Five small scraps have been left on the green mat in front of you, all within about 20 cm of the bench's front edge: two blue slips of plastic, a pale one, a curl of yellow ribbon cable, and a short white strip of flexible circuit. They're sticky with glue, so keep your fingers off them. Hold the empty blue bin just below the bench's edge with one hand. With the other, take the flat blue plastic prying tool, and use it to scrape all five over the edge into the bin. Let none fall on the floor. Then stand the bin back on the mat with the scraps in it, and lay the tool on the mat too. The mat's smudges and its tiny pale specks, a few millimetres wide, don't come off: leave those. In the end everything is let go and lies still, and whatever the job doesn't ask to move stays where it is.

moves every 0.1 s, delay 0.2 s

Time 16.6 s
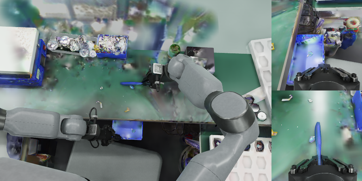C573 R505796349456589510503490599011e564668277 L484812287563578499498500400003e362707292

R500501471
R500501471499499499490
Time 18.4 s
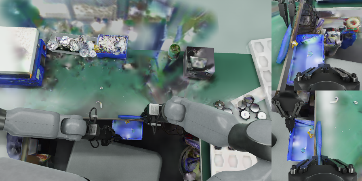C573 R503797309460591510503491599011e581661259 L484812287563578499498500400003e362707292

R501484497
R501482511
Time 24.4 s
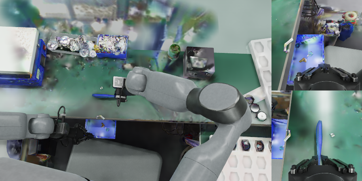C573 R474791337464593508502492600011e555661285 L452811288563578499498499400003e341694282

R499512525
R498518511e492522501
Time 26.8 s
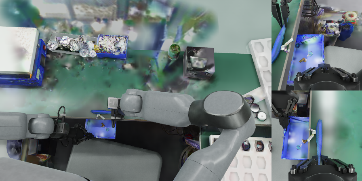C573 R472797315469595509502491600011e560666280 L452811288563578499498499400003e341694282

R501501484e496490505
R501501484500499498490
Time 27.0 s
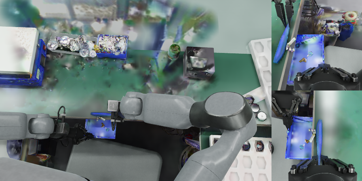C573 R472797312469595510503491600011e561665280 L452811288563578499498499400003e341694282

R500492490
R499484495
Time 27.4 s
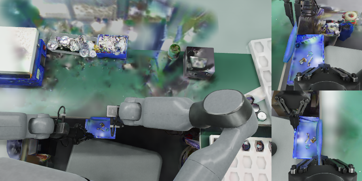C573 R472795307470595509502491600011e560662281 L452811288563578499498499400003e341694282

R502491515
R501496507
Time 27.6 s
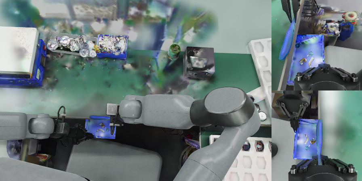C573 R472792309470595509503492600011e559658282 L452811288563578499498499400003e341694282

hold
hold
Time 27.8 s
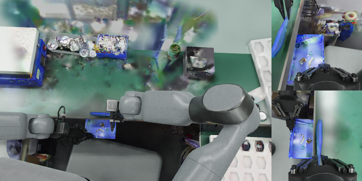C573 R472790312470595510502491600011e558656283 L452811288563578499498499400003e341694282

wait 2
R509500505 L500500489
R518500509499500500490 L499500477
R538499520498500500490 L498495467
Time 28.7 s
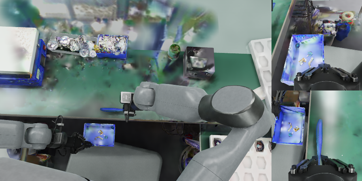C573 R487790318469595505500495600011e563651279 L450808277562578499499500400003e338691278

R541505521 L499437499e476468477
R522513512 L499454510
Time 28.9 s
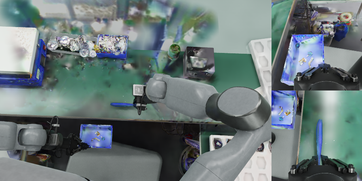C573 R498790324469595504500496600011e565650277 L448798276562579499498499400003e333685275

R510521503 L501470521
R502518497 L499487546
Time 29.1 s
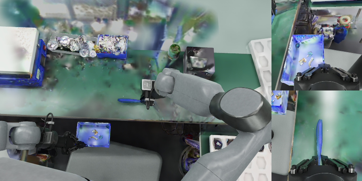C573 R505791328470595504501496600011e566650277 L447787276562578498498499400003e329679272

R500511498 L498496561
R500505500 L497501574
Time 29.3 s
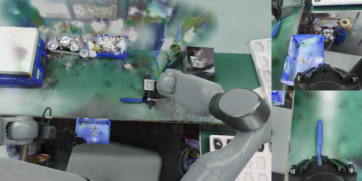C573 R506794328470595504502496600011e565653277 L447782281563578497498498400003e328677271

R499503500 L497502575
L498503570e513517513
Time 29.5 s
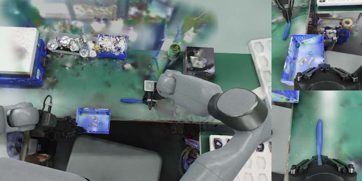C573 R506796328470595504502496600011e565654277 L447781294563578497497498400003e329677274

L497504563e513518511
L497511539
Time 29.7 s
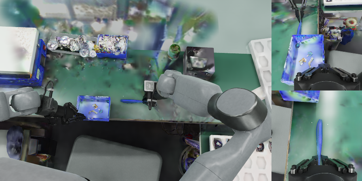C573 R506796328470595504502496600011e565654277 L447782308563578497497499400003e332680278

L497518520
L499517506
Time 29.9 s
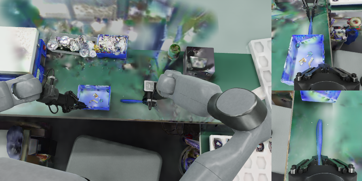C573 R506796328470595504502496600011e565654278 L447783319563578498498499400003e335683280

L500514501
L500507500
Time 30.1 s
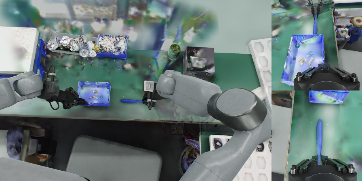C573 R506797328470595504502496600011e565654278 L446786322563578499498500400003e336685281

L500503500
hold
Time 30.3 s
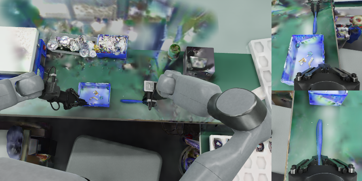C573 R506797328470595504502496600011e565654278 L446788322563578498498499400003e337686282

hold
hold
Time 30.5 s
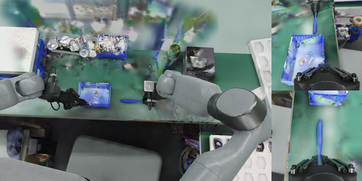C573 R506797328470595504502496600011e565654278 L446788322563578498498500400003e337686282

hold
R500500500500499500521 L500501500500500500525
R500499500500499500521 L500501500500500500525
R501499499500500500517 L500500500500500500518
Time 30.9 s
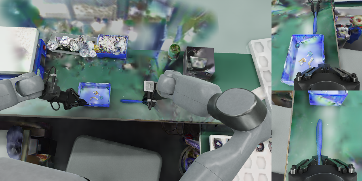C573 R506797328470595504501496600012e565654278 L446788322563578499498500400005e337686282

R501499497499500500506 L499499500
R503490497 L494491500
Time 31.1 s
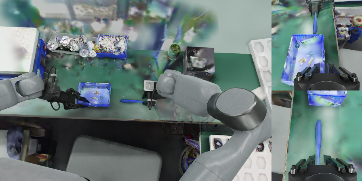C573 R506796329470595505501496600027e565654278 L446788322563578499498500400024e337686282

R507481498 L489484500
R512465500 L481471503
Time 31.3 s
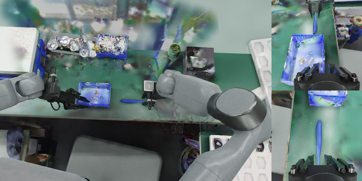C573 R506796328470595504501496600030e565654277 L446788322563578498498499400026e337686281

R516455499 L476462503
R513460501 L479467504
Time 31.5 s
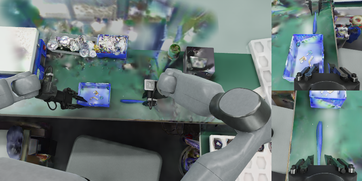C573 R507791327470595503501497600030e566650276 L443784322563578498498499400026e334683279

R511470502 L487476501
R506485499e508494490 L495487499
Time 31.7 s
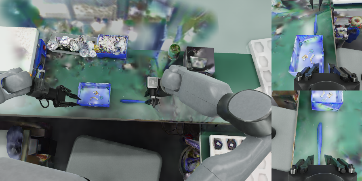C573 R509783327470595503501497600030e569645273 L437777322563578499498499400026e331678276

R504495500e506500494 L499494501
L502497500
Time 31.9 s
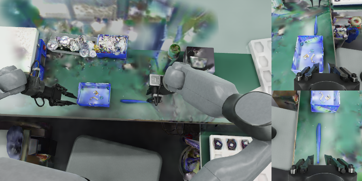C573 R511778328470595504501496600030e570642271 L435774322563578499498500400026e329675274

R501500498 L501497500
L501498500
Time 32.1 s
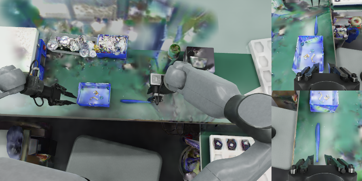C573 R511778328470595504501496600030e571642270 L435773323563578499498500400026e329675274

hold
hold
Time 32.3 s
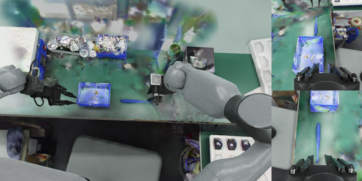C573 R511778328470595504501496600030e571642270 L435773322563578499498500400026e329675274

hold
hold
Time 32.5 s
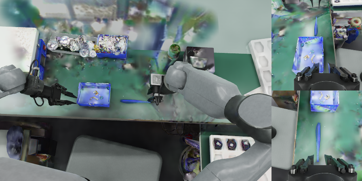C573 R511778328470595504501497600030e572642270 L435773322563578499498500400026e329675274

hold
hold
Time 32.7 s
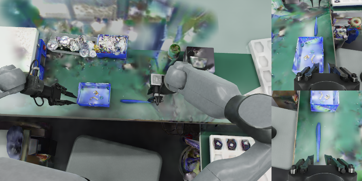C573 R511778328470595504501497600030e572642270 L435773322563578499498500400026e329675274

hold
hold
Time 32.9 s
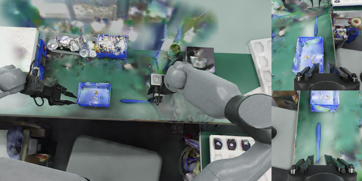C573 R511778327470595504501497600030e572642270 L435773322563578499498500400026e329675274

hold
hold
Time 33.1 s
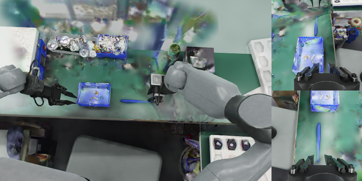C573 R511778327470595504501497600030e572642270 L435773322563578499498500400026e329675274

hold
hold
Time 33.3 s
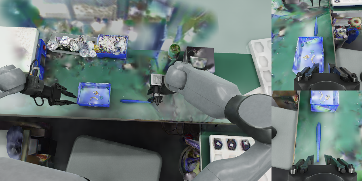C573 R511778327470595504501497600030e572642270 L435773322563578499498500400026e329675274

hold
hold
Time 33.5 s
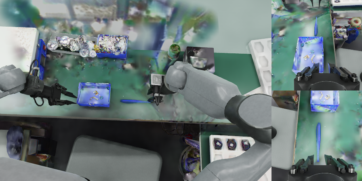C573 R511778327470595504501497600030e572642270 L435773322563578499498500400026e329675274

done
